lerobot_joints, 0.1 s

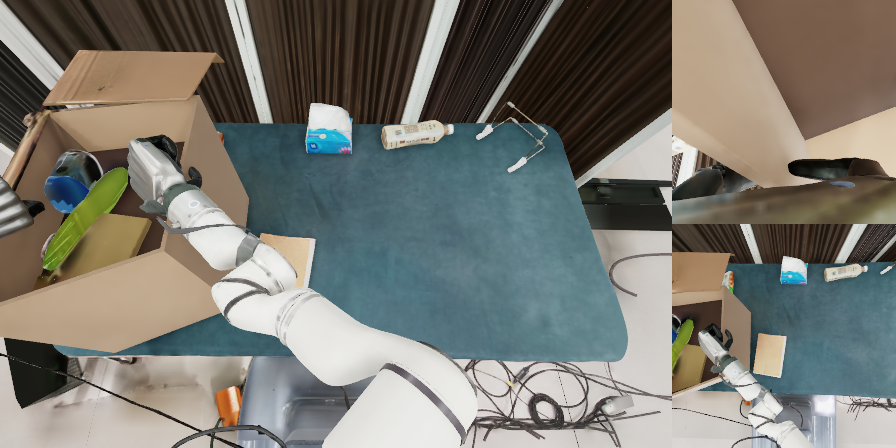R joints 134 -95 -15 -45 2 18 -71, 533 257 371, 56 -4 -83, 29 94 16, 8, tips -14 97 117, -29 106 140, -30 75 86, -44 80 72, -61 76 63. L joints -16 -57 -94 -39 37 -77 145, 455 530 373, 42 38 -82, 54 -83 -11, 13, tips 5 95 119, 26 108 148, 27 75 91, 37 80 75, 56 79 69. Camera 201 -3 854, 42 0 -91, 0 -100 0
{"right_j1.pos": 134.3, "right_j2.pos": -94.6, "right_j3.pos": -15.1, "right_j4.pos": -44.9, "right_j5.pos": 1.8, "right_j6.pos": 18.0, "right_j7.pos": -70.7, "right_grip.pos": 7, "right_thumb_x.pos": -14.3, "right_thumb_y.pos": 96.9, "right_thumb_z.pos": 116.9, "right_index_x.pos": -28.7, "right_index_y.pos": 106.4, "right_index_z.pos": 140.4, "right_middle_x.pos": -29.7, "right_middle_y.pos": 75.1, "right_middle_z.pos": 86.4, "right_ring_x.pos": -43.9, "right_ring_y.pos": 80.5, "right_ring_z.pos": 71.8, "right_little_x.pos": -60.7, "right_little_y.pos": 76.3, "right_little_z.pos": 62.9, "left_j1.pos": -16.0, "left_j2.pos": -56.7, "left_j3.pos": -93.6, "left_j4.pos": -38.8, "left_j5.pos": 36.8, "left_j6.pos": -76.6, "left_j7.pos": 144.6, "left_grip.pos": 13, "left_thumb_x.pos": 5.1, "left_thumb_y.pos": 94.7, "left_thumb_z.pos": 119.5, "left_index_x.pos": 26.0, "left_index_y.pos": 107.7, "left_index_z.pos": 147.8, "left_middle_x.pos": 26.8, "left_middle_y.pos": 74.7, "left_middle_z.pos": 91.1, "left_ring_x.pos": 36.9, "left_ring_y.pos": 79.7, "left_ring_z.pos": 75.4, "left_little_x.pos": 56.4, "left_little_y.pos": 79.2, "left_little_z.pos": 68.7}

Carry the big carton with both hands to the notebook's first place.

{"right_j1.pos": 133.4, "right_j2.pos": -95.4, "right_j3.pos": -14.8, "right_j4.pos": -44.3, "right_j5.pos": -0.7, "right_j6.pos": 19.8, "right_j7.pos": -70.6, "right_grip.pos": 0, "right_thumb_x.pos": -14.3, "right_thumb_y.pos": 96.9, "right_thumb_z.pos": 117.1, "right_index_x.pos": -28.7, "right_index_y.pos": 106.2, "right_index_z.pos": 140.3, "right_middle_x.pos": -29.7, "right_middle_y.pos": 75.1, "right_middle_z.pos": 86.4, "right_ring_x.pos": -43.9, "right_ring_y.pos": 80.5, "right_ring_z.pos": 71.8, "right_little_x.pos": -60.7, "right_little_y.pos": 76.3, "right_little_z.pos": 62.9, "left_j1.pos": -16.1, "left_j2.pos": -57.7, "left_j3.pos": -94.1, "left_j4.pos": -38.4, "left_j5.pos": 36.3, "left_j6.pos": -76.0, "left_j7.pos": 145.8, "left_grip.pos": 0, "left_thumb_x.pos": 5.1, "left_thumb_y.pos": 94.6, "left_thumb_z.pos": 119.8, "left_index_x.pos": 26.0, "left_index_y.pos": 107.6, "left_index_z.pos": 147.8, "left_middle_x.pos": 26.8, "left_middle_y.pos": 74.7, "left_middle_z.pos": 91.1, "left_ring_x.pos": 36.9, "left_ring_y.pos": 79.7, "left_ring_z.pos": 75.4, "left_little_x.pos": 56.4, "left_little_y.pos": 79.2, "left_little_z.pos": 68.7}
